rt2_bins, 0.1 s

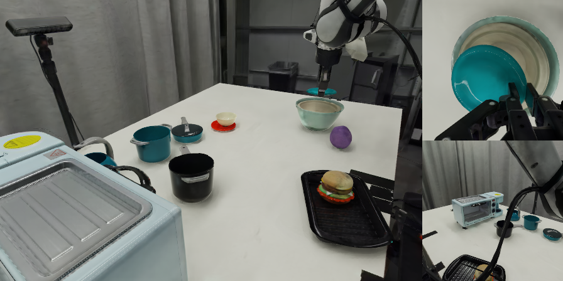R 483 -482 147, 6 -25 -97, -24 94 -26, 15. Camera 294 501 445, 49 -74 -45, -84 -54 -3

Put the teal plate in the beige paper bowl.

0 128 127 120 128 128 128 255
